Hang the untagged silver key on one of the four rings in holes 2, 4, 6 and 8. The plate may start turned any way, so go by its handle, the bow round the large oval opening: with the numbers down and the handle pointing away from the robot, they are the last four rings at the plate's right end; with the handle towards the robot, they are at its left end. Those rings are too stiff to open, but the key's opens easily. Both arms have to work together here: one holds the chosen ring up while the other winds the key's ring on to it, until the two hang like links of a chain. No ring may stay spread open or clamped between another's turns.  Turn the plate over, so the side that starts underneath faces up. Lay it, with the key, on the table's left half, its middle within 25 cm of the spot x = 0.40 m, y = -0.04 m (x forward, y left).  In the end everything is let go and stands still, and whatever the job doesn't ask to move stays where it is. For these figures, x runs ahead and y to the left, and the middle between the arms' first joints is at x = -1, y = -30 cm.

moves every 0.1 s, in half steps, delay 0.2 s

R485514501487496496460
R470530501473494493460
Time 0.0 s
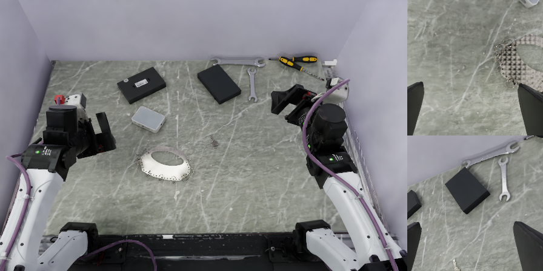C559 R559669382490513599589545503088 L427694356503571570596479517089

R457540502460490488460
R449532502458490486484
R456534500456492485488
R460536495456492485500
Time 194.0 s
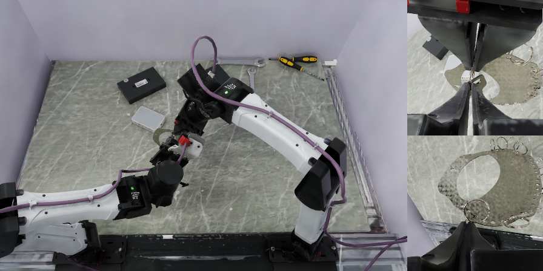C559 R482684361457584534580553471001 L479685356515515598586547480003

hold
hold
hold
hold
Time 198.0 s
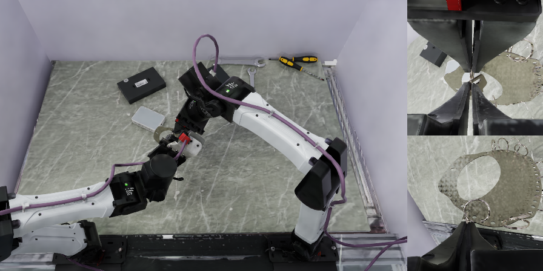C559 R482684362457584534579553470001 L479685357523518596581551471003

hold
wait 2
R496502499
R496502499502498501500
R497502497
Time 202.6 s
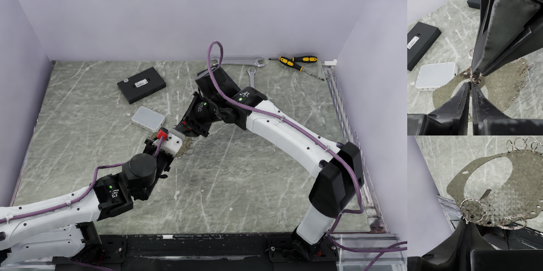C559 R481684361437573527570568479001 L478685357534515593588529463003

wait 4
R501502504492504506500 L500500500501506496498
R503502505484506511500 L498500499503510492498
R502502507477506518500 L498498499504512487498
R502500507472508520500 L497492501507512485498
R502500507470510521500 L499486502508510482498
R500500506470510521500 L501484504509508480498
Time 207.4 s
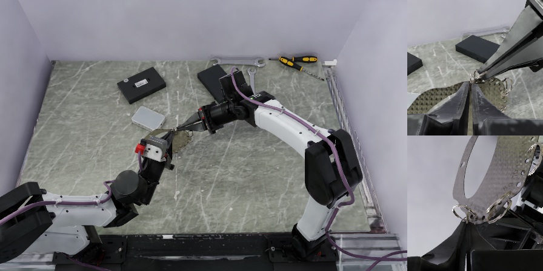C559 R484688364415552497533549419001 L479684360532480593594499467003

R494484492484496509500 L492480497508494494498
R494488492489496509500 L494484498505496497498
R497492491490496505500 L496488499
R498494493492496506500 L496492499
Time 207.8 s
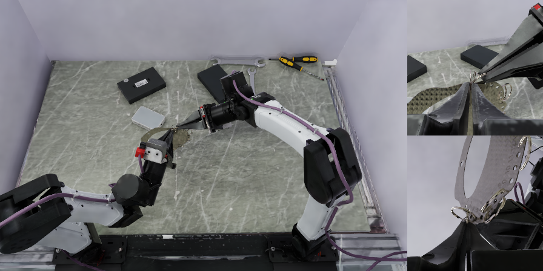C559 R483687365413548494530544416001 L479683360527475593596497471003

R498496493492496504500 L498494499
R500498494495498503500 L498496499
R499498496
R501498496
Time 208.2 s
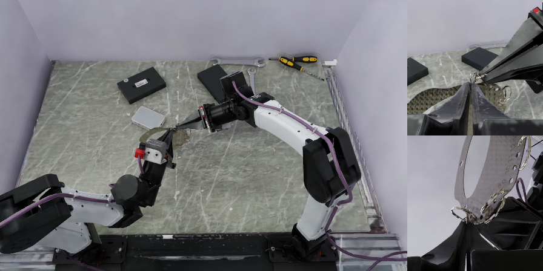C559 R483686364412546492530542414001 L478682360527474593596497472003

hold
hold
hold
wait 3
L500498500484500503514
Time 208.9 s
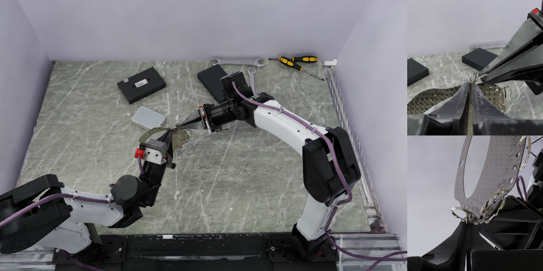C559 R483686364411545491530541414001 L478681360526473593596497472003

L499498497470500509508
L501498498456502513506
R500496500 L507520498445504519500
R499492502 L515564501433506535500
R499492504 L514594503426506545500
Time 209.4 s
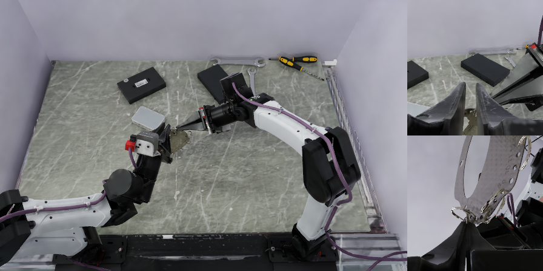C559 R483687363412546490531540413001 L476671359524476594596489473010

R499492504 L508594501424506544500
R499492504 L501580498426506538500
R499494504 L497574495427506535500
R499492504 L498576493425506534500
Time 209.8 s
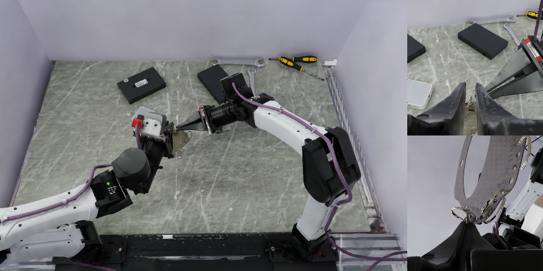C559 R483687363412546490531540413001 L479670359528502596596492472010

R499494504 L498580493425506534500
R499494504 L495574490426506532500
R499494504 L491568489427506528500
R499494504 L490560486428504526500
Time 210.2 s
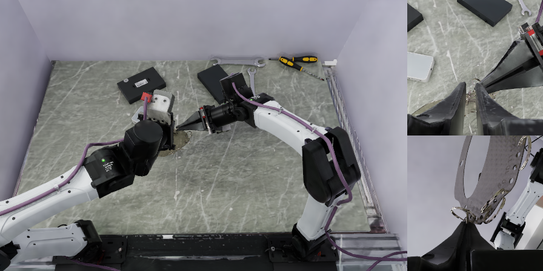C559 R483687363412546490531540413001 L480671361529530591596495472010

R499494502 L491556484428504524500
R499494502 L491554482428504524500
R499494502 L490554480427504524500
R499494504 L488552479427502524500
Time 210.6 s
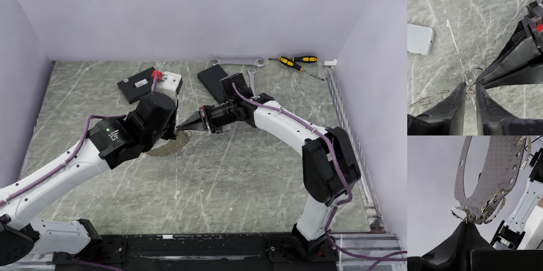C559 R483687363412546490531540413001 L480672363526555579596496471010

R499494502 L487550477427502524500
R499494502 L486548474427502524500
R499494502 L484546473427500524500
R499494502 L482542473426500526500
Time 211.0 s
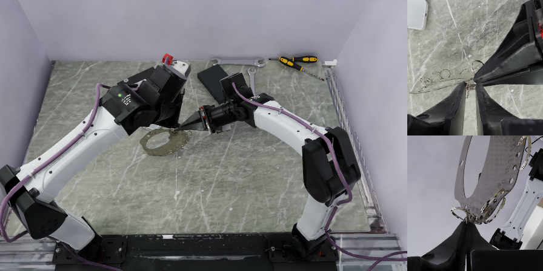C559 R483687363412546490530540414001 L482673366523575562595496470010

R499496502 L479542468433500524500
L477540463438500521500
L470538456451500519500
L472528459463500515500
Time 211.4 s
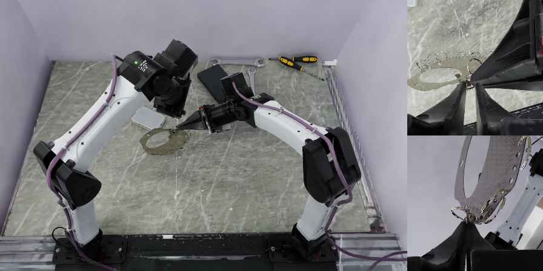C559 R483686364412546491530541414001 L483675368518589542595495471010

L474526464473500512500
L480522472480500510500
L484520480482498509500
L484520484485498508500
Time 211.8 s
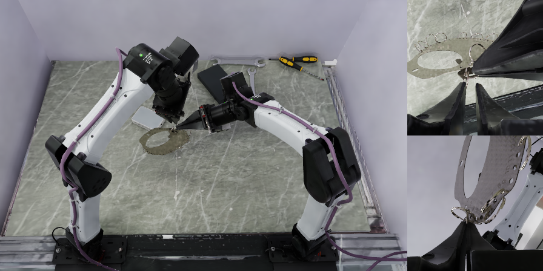C559 R483686364412546491530541414001 L482676365514594531595495471010

L487518487485498508500
L492516493490498505500
L496510494492500504500
L499504497
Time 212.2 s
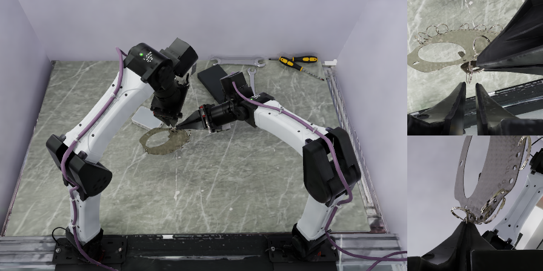C559 R483686364412546491530541414001 L480678363512596527596496471010

hold
hold
hold
L501498503
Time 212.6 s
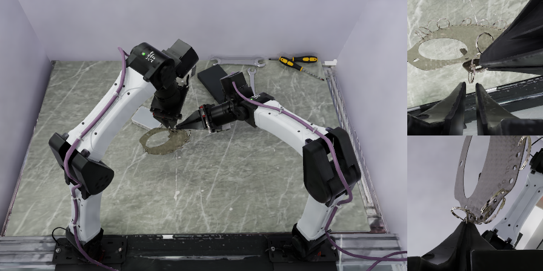C559 R483686364412546491530541414001 L479679362510597524596497472010

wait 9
L505502504505510504500
L507506504506520508500
L509508505506522508500
L508512507506518508500
L508512507504512506500
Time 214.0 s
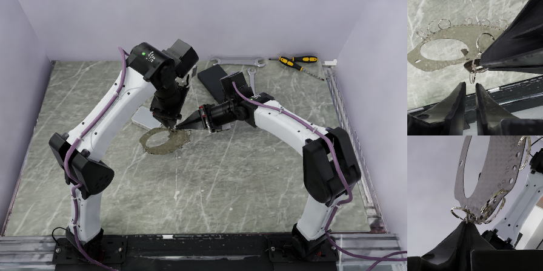C559 R483686364412546491530541414001 L479679363510597524595498468010

L509512505504508506500
L508512503503504505500
L506514502503504505500
L506514502503502505500
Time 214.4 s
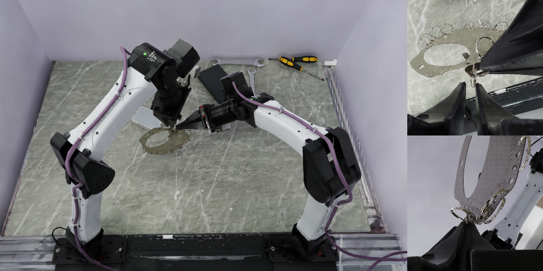C559 R483686364412546491530541414001 L479679363511596525593499463010

L504514499502502507500
L503514499500502506500
L503512497500502506500
L503512497
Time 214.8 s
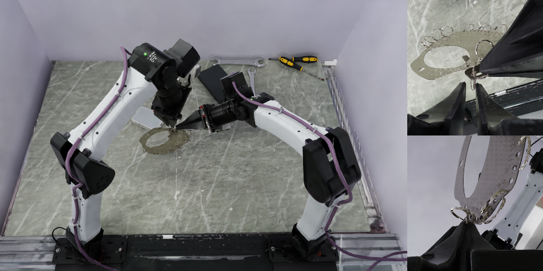C559 R483686364412546491530541414001 L480679364511596526593500463010

L503510499
L500506500
hold
hold
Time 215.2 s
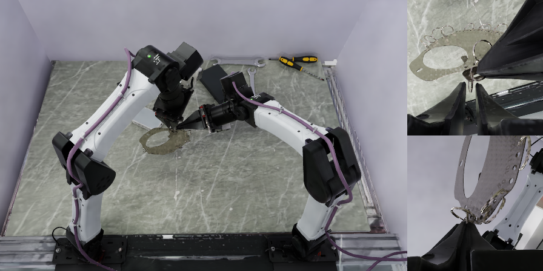C559 R483686364412546491530541414001 L480681363509596525592502462010

hold
hold
L500500500500500500490
L500500500500500500490
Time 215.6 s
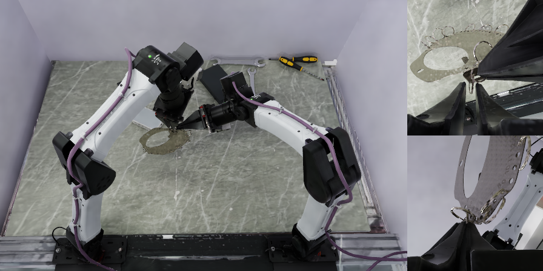C559 R483686364412546491530541414001 L480681364508596526592502462010

hold
hold
hold
hold
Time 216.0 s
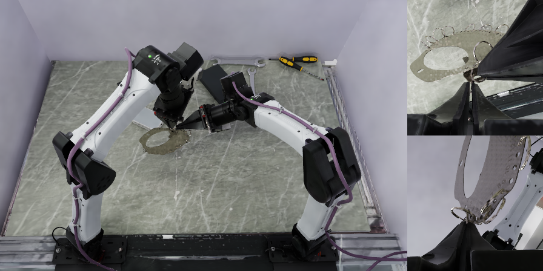C559 R483686364412546491530541414001 L480681364508596526592502462003

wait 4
R499502497494498500500 L498500499505494491498
R499502497487496502500 L498500499511486485498
R499504497482494502500 L496494499518480479498
R497494497478490508500 L495476503525474470498
R496490499477488511500 L494472504527472469498
R498492499475488513500 L496474505526470467498
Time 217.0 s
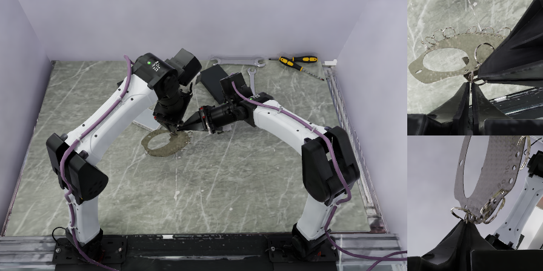C559 R483688363413548489531537413001 L480684363511595528594500465003

R500498500471488511500 L500476506528472467498
R503498499467490510500 L502478507530474468498
R503498499465490509500 L502476507533474471498
R503496497463488509500 L502474507535474472498
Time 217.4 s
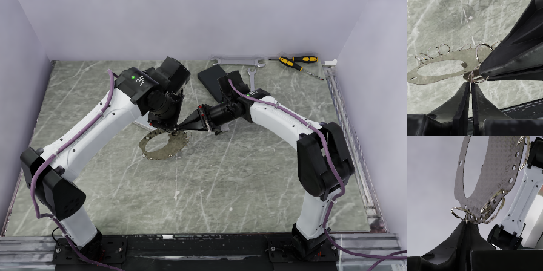C559 R483687363412545482534531411001 L479684362517590541597493475003

R503496497461488510500 L501474509536472474498
R504496495459488509500 L502476507537472477498
R506496494459488509500 L503476505535472478498
R507496492460488507500 L503476505537472479498
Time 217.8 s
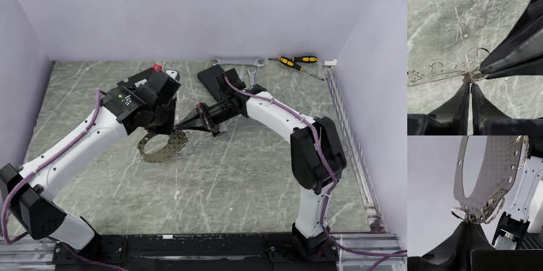C559 R482687364413541474537522410001 L478683362521580556598486484003

R507494492463488509500 L504476508532474479498
R507494492466490507500 L504476508527478482498
R507492492470492509500 L504476508520484486498
R507494492474494508500 L504478508515488488498
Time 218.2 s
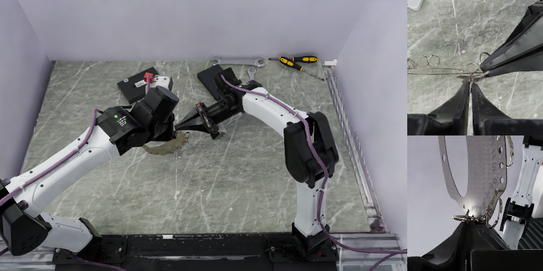C559 R482688364414537466541512409001 L478683362519570569598482492003

R505494491478496508500 L502478507510492489498
R503494491480496508500 L500478506508494490498
R501494490480496508500 L500478506508494490498
R501494490480496508500 L498480506507494492498
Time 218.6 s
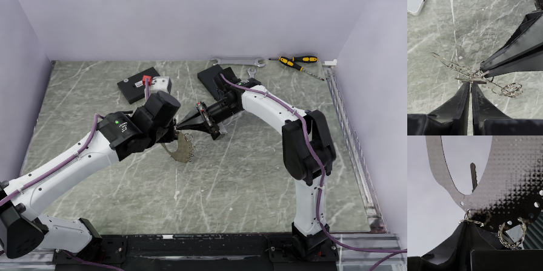C559 R482688364414536464541509409001 L478683362518567572598480494003

R503496491483496507500 L498482506507496492498
R503498492485496506500 L498486506506496494498
R502500494489498502500 L500490506505498497498
L501494504
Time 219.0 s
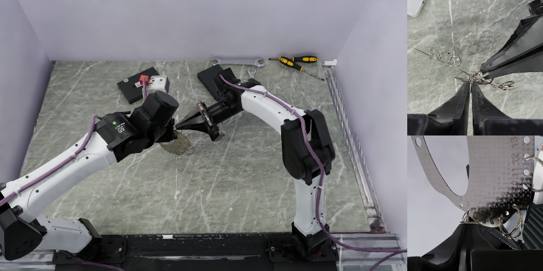C559 R482687363413531461543506410001 L478681362518565574597477495003

hold
R499504502
R499506502
R499506502
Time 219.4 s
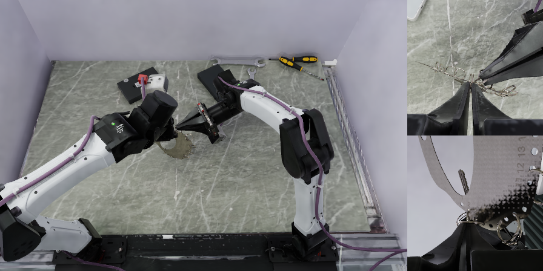C559 R483686363413528459543503410001 L478680363519563575597476496003

R499504502
R499506502
R499504502
R499504502
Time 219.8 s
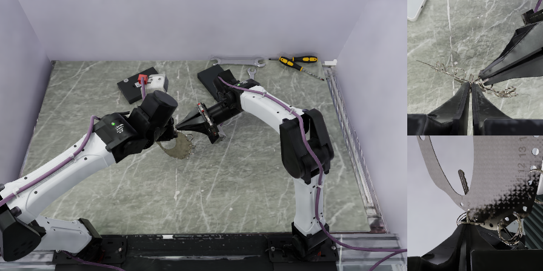C559 R483686363413528459543503410001 L478680363519563575597476496003

R499504502
R502504501
R500504500
R500506500
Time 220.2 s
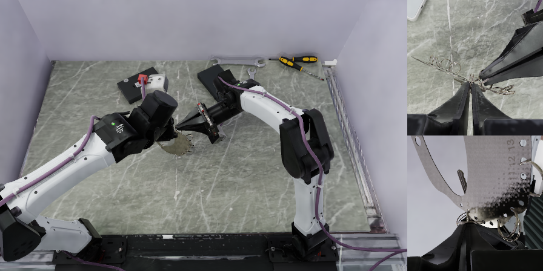C559 R483686363413528459543503410001 L478680363519563575597476496003

R500504500
R500506500
R500504500
R500504500
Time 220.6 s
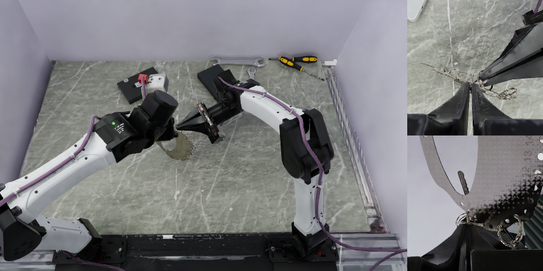C559 R483686363413528459543503410001 L478680363518563575597476496003

hold
hold
hold
hold
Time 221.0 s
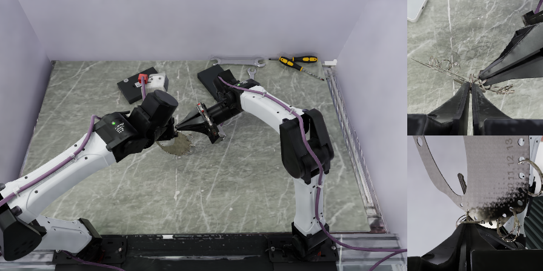C559 R483687363413529459543503410001 L478680363518563575597477496003

hold
hold
hold
hold
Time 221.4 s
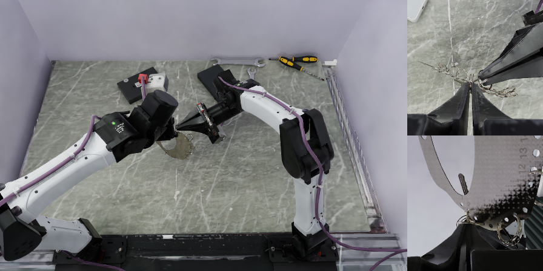C559 R483687363413529460543502410001 L478680363518563575597477496003

hold
hold
hold
hold
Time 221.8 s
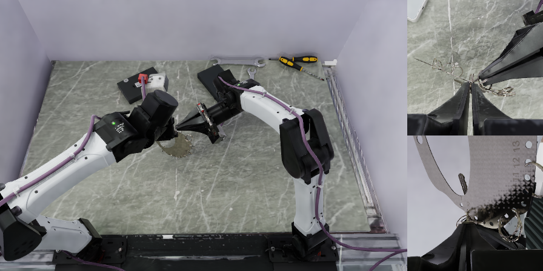C559 R483687363413529460543502410001 L478680363518563575597477496003

hold
hold
hold
hold
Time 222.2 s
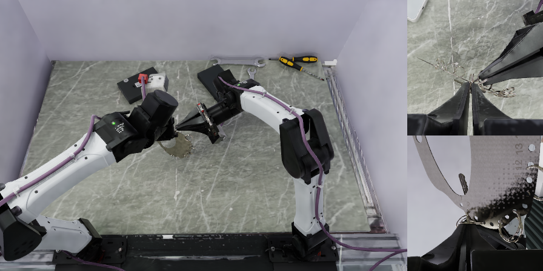C559 R483687363413529460543502410001 L478680363518563575597477496003

hold
hold
hold
hold
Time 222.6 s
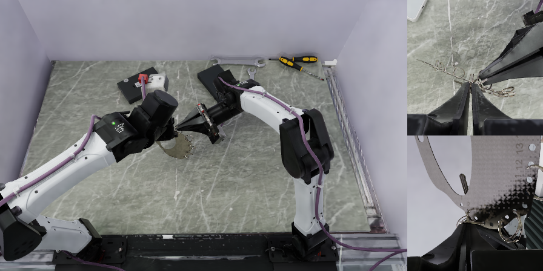C559 R483687363413529459543502410001 L478680363518563575597477496003

hold
hold
hold
hold
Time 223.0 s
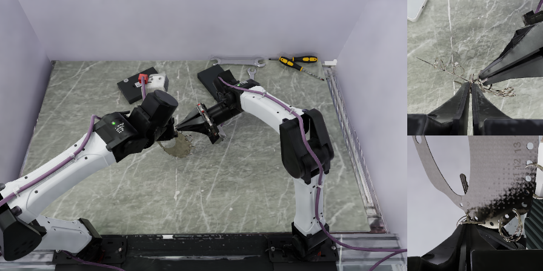C559 R483687363413529459543502410001 L478680363518563575597477496003

hold
hold
hold
R500498500493500496500 L499500497509496497498
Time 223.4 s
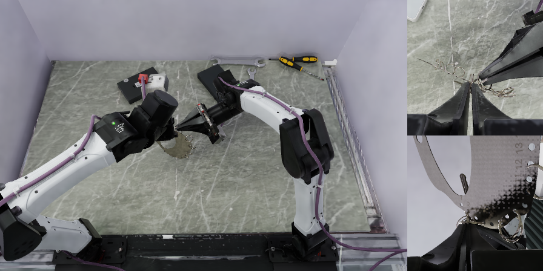C559 R483687363413529459543502410001 L478680363518563575597477496003

R503500499485502493500 L499500497519492494498
R503498499477502488500 L497500497527490490498
R500498500471502486500 L496498501534486488498
R500498500468502483500 L495494509537482485498
R499496504468502483500 L494492513539476486498
R499498504466502482500 L495492515539474484498
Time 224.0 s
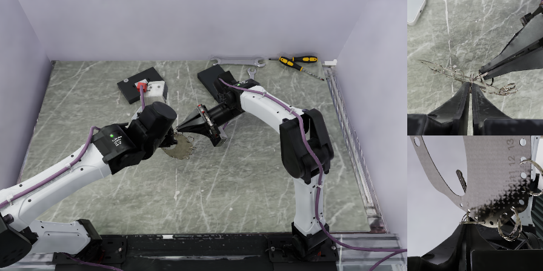C559 R483687362414530458542493410001 L479681360519556580597475494003

R499498502466502482500 L495490515539474484498
R499498502466502482500 L492490516538472481498
R500496500466500482500 L493488515539472479498
R500494500466500482500 L491488514539472479498
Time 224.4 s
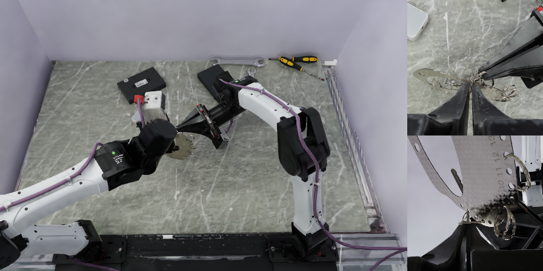C559 R483687362416530455541479411001 L479682360516542589596473496003

R500494500464500482500 L492488510539472479498
R501494498468500483500 L493488508534474482498
R501494498471500486500 L493486508529478482498
R501494498478500490500 L493488508522484486498
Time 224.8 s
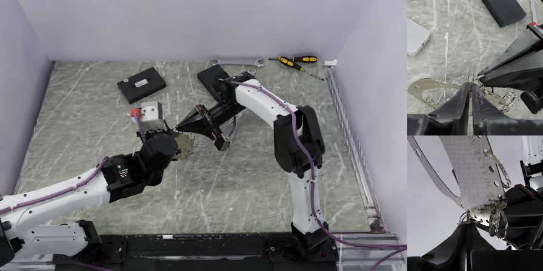C559 R483687362419531451539465415001 L478682361509527596595469500003

R501498498484500492500 L496492507515488488498
R500500500489500496500 L496496505510492491498
R499500502491500497500 L496500505506492494498
R499500502491500497500 L494502504506492494498
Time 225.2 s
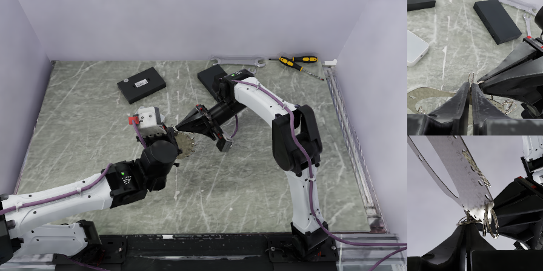C559 R483687361420530449537458417001 L478680361505519598594465502003

R499502502492500497500 L495502503504494495498
L495502503504494495498
hold
hold
